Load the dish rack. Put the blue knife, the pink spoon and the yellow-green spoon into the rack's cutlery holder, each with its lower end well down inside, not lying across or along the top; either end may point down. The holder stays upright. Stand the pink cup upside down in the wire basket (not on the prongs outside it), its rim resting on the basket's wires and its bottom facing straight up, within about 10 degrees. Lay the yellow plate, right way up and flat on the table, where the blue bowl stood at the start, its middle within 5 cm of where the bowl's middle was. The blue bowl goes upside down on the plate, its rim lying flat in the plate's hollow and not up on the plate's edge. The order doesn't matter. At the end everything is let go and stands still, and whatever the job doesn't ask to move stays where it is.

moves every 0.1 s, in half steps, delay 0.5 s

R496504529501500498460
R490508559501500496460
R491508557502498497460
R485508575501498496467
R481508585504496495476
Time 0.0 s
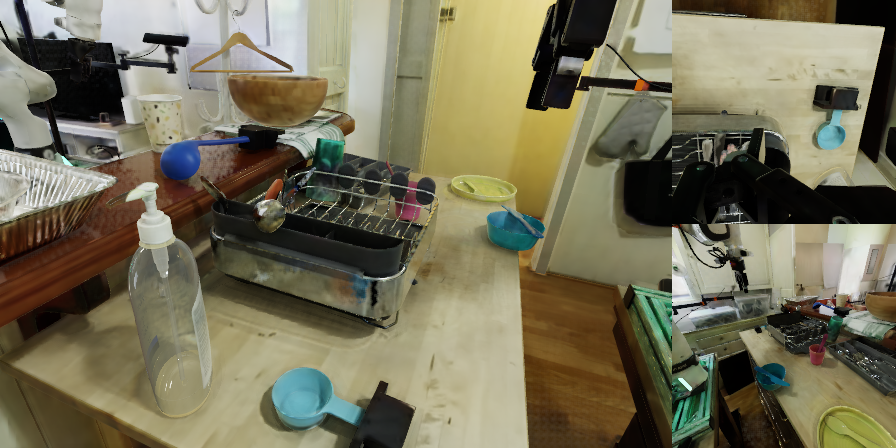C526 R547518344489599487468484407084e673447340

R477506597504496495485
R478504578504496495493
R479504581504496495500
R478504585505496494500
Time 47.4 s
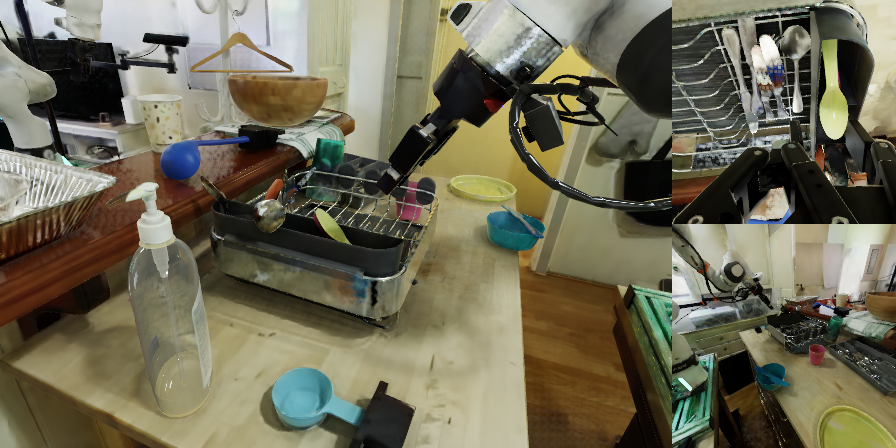C526 R516544369452585523449495414035e651443338

R559500562479518492500
R545496550482514494500
R544496552482516494500
R546496553480518493500
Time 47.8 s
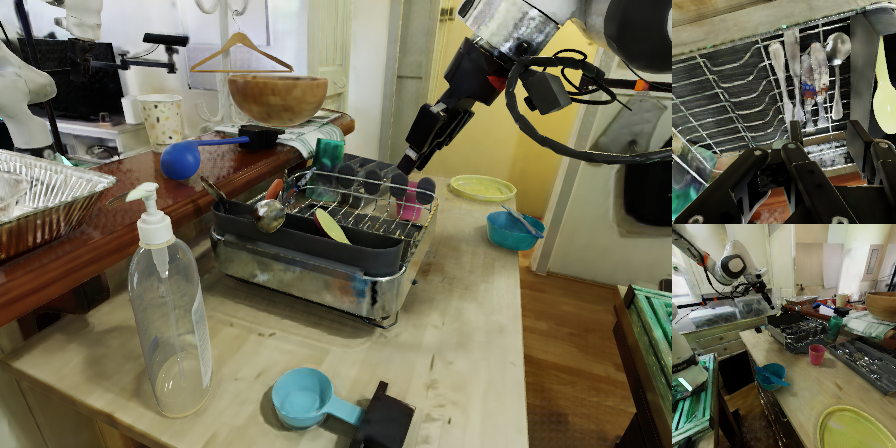C526 R525543382460590520440491421035e656443341

R553498563479520492500
R541496552482516494500
R543498556482516494500
R545502557480518493500
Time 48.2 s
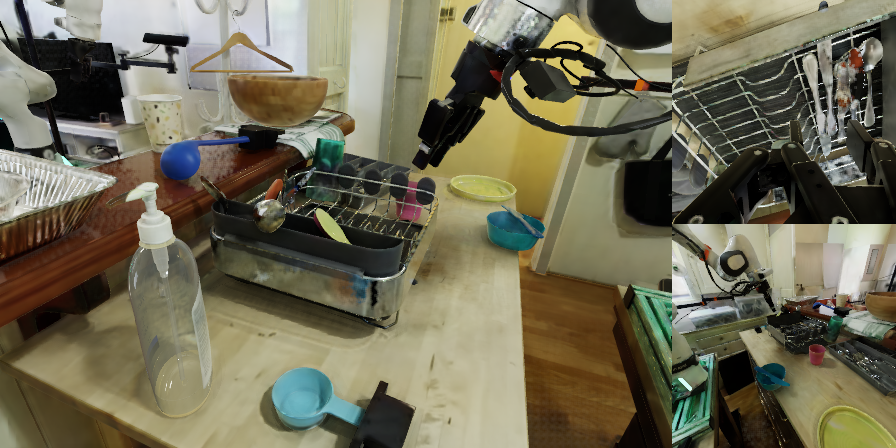C526 R533544391467593515433488427035e658443342

R551504566479520492500
R536504556482516494500
R537506559482516494500
R541510559480518493500
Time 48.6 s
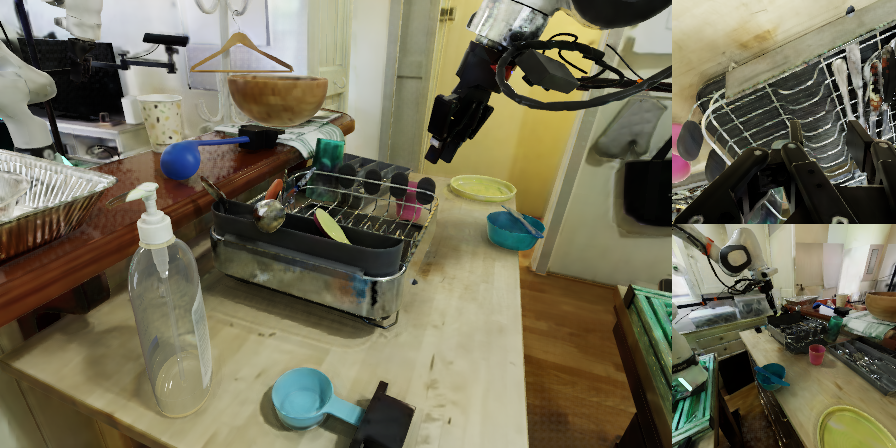C526 R540544400473596510426486434035e659443344

R548512567477520491500
R535508555482516494500
R538510557482516494500
R541512556480518493500
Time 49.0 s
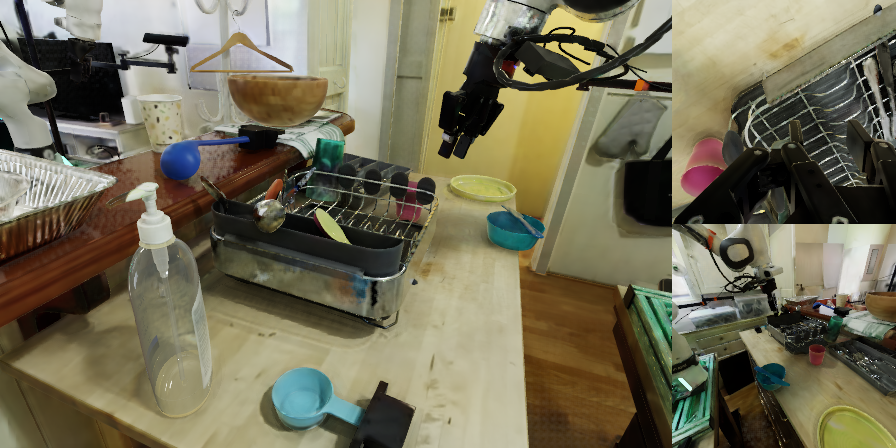C526 R548545409478597505420485442035e658443345

R549514562477520491500
R536510553482516494500
R536512556482518494500
R541514556479518495500
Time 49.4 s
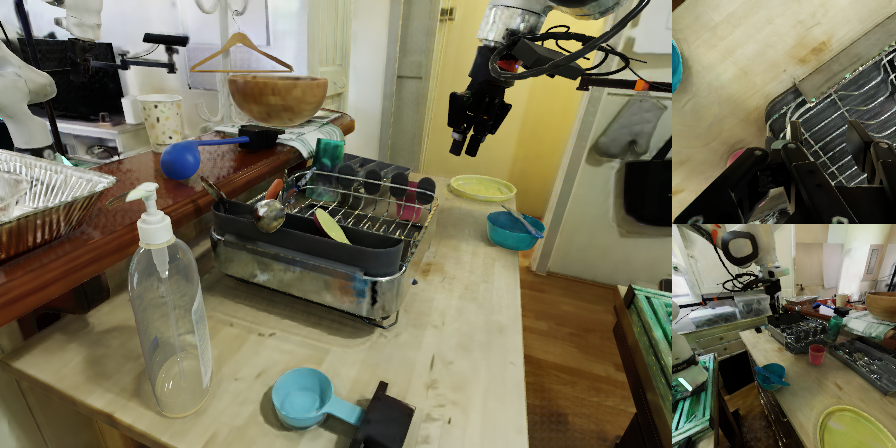C526 R556547417483599498415485450035e656443348

R550516561476522492500
R538512550481518496500
R541514552482518494500
R544516552480518493500
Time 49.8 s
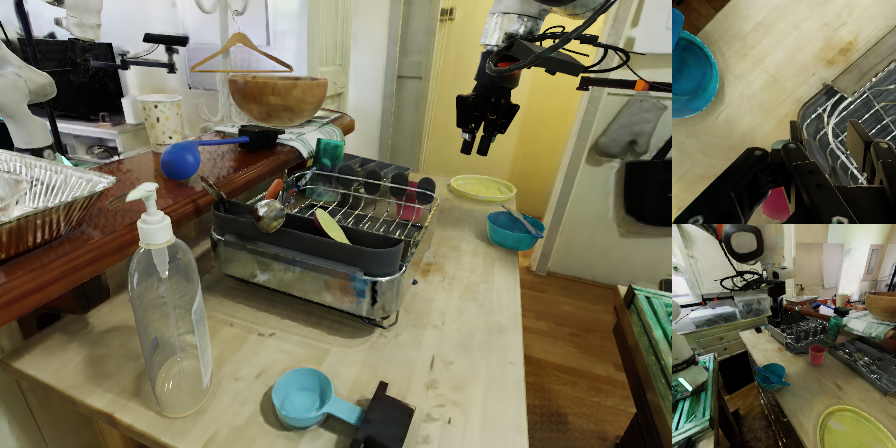C526 R564549425488599492410486459035e652443352

R553518556477520494500
R538514547482518497500
R542518548482518497500
R546522546482520494500
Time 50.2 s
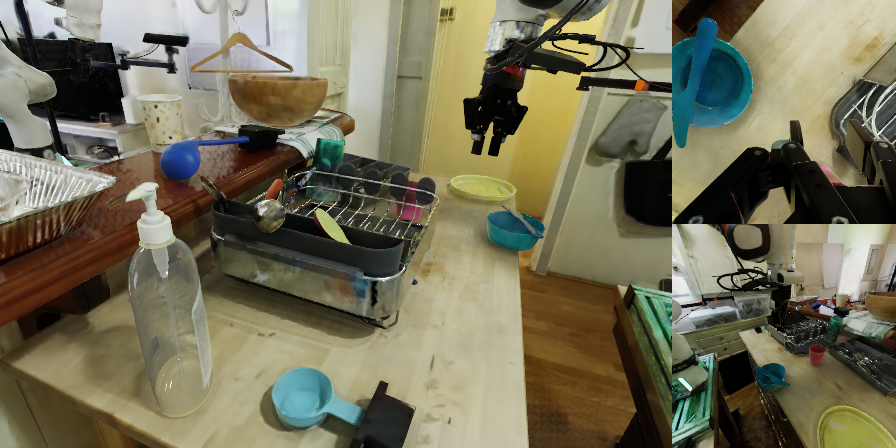C526 R573551433493598484406488468035e648443356

R555526550479522492500
R541522542482518497500
R544530539481518496500
R547536534481520496500
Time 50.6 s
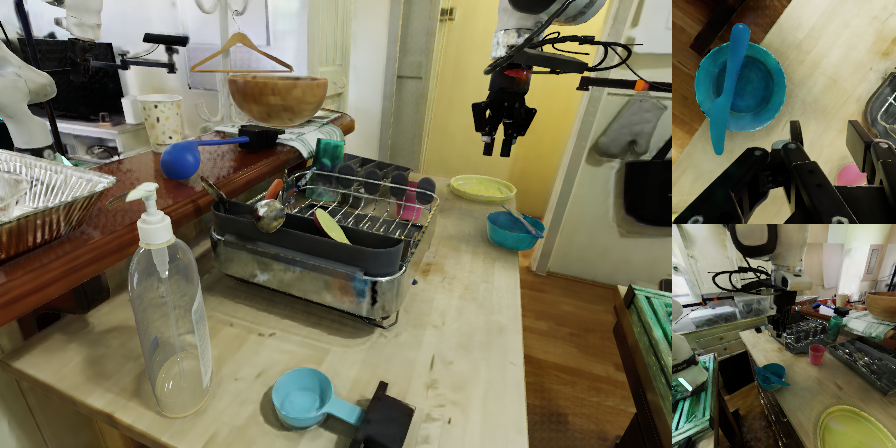C526 R582553440496597477403490477035e644444361

R551540532479522495500
R542534528484518496500
R527538517485516497500
R512540504488514499500
